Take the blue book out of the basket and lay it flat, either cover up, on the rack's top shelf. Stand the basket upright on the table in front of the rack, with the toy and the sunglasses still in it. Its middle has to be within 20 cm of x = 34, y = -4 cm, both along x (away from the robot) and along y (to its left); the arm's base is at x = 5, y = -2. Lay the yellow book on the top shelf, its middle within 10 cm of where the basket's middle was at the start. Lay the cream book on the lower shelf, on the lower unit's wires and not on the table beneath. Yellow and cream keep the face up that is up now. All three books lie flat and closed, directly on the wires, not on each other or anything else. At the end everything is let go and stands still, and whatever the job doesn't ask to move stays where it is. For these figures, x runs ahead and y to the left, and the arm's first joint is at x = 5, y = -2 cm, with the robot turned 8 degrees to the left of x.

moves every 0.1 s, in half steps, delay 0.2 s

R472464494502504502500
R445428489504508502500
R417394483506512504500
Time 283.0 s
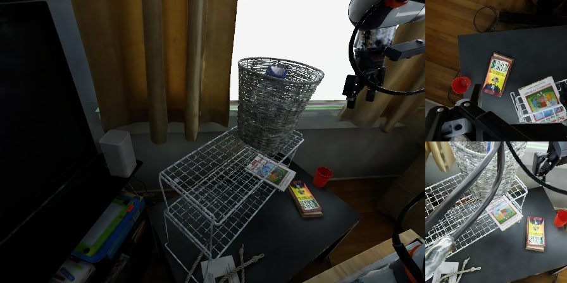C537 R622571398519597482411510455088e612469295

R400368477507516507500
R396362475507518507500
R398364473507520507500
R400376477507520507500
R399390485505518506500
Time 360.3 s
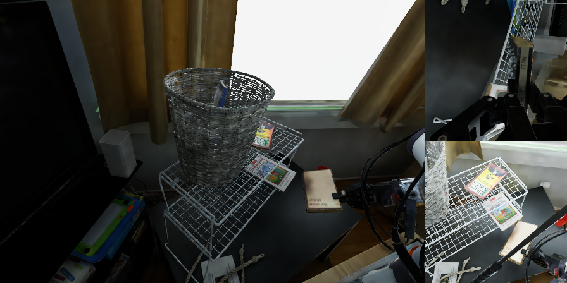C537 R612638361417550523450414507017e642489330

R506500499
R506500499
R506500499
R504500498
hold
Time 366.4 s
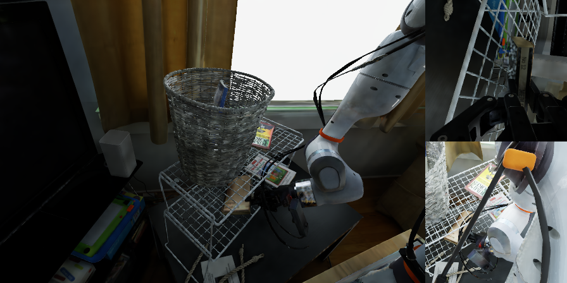C537 R541655368415550517451413510017e615506355

R528482500
R554468497500502500490
R579456495
R573458496498502500490
R577452494498504500490
R575446492
R579440491496504502490
R561446493496504504490
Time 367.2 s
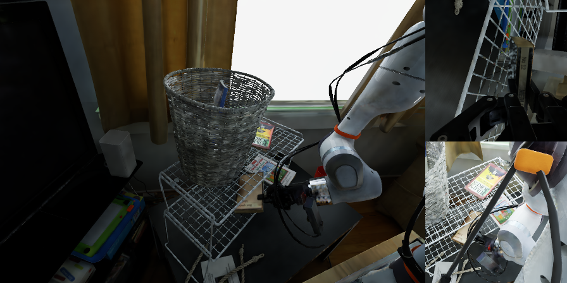C537 R554651368417552519448415509017e620500350

R565442495496504506490
R567440494496504506490
R575436492496504506490
R561444495498504506490
R565442495498504506490
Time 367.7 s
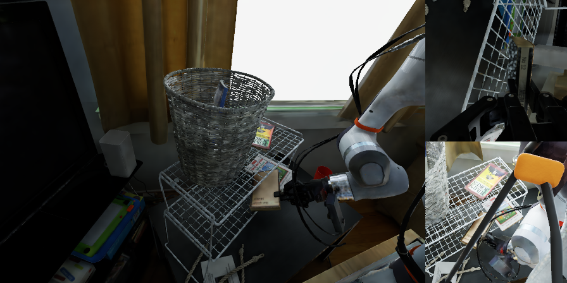C537 R566645366418554520447416510017e623492343

R567440494498504506490
R575436492496504506490
R561444495496504506490
R563442495496506506490
R565440495496506506490
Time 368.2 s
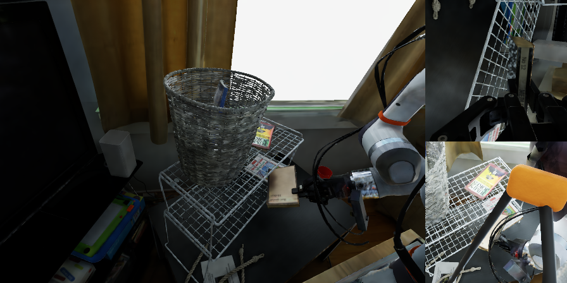C537 R582637365419555522446416511017e626485332

R573436494496504506490
R558444497498504506490
R562442497498504506490
R565440493498504506490
R575436492496504506490
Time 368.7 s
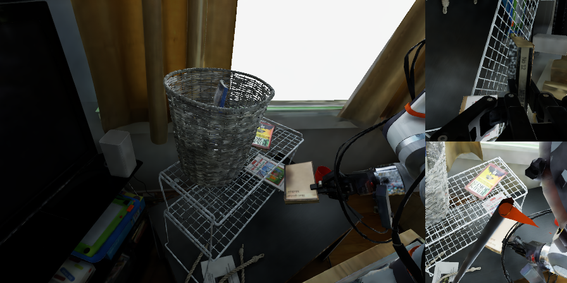C537 R593631365420555524446417512017e627480324

R561444495496504506490
R565442495496506504490
R567442496496504504490
R575438494496504504490
R560446497496504506490
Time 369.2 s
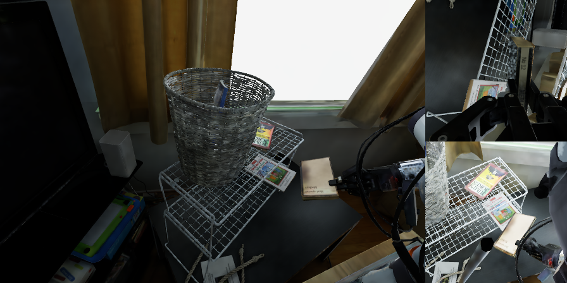C537 R607623363421556526445417513017e627475314

R568444500498504506490
R572442498496504506490
R582440499496504506490
R568448500496504506490
R570446500496504506490
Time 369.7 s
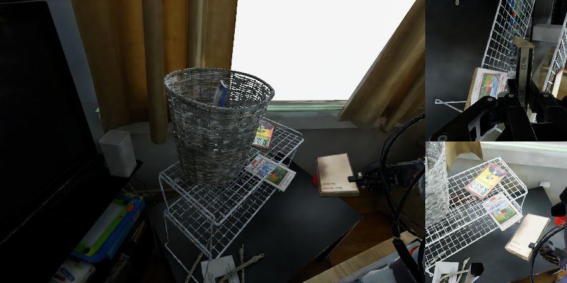C537 R618617362422557527445418513017e627473308

R573446496494502505490
R571446494494502505490
R569448494494502503490
R563452491494500503490
R541462489492498503490
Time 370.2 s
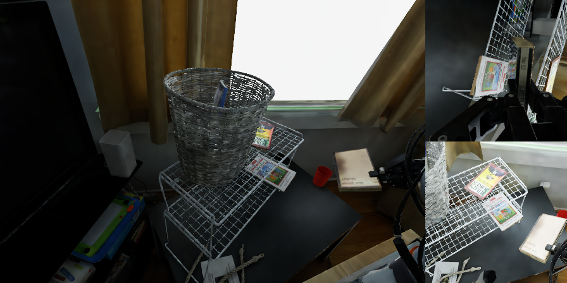C537 R631610362423557530445418514017e627472303

R521472488492498505490
R487490485490496505490
R461504483490494505490
R435518482488492505490
R417528483488490505490
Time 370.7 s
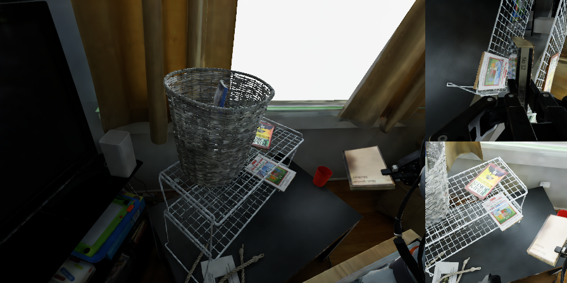C537 R636607360424558529444418515017e627472301

R415534489490492501490
R412538495490494499490
R414540497492494499490
R412540499494494499490
R434530500
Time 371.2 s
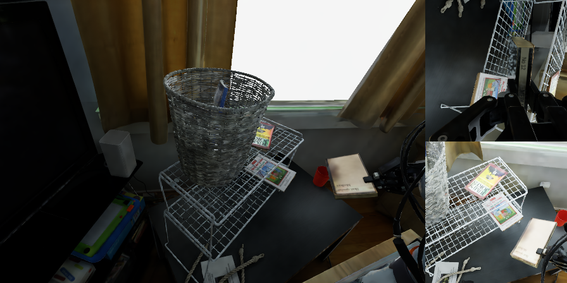C537 R621612356421557522445418516017e625472303

R434534500498496500490
R432538502498496500490
R421546503496494502490
R436538503496494502490
R433542504496494502490
